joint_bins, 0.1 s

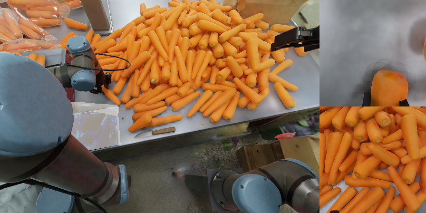R joints -74 -55 -110 -78 82 15, 378 -369 428, 48 -2 -88, -3 -100 1, 87. L joints -77 -105 -122 -46 91 -38, 481 278 26, -3 2 -100, 77 -63 -3, 28. Camera 72 -5 747, 40 -2 -92, -2 -100 1

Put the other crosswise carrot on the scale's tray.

128 128 128 128 128 128 254 129 129 128 127 128 129 0
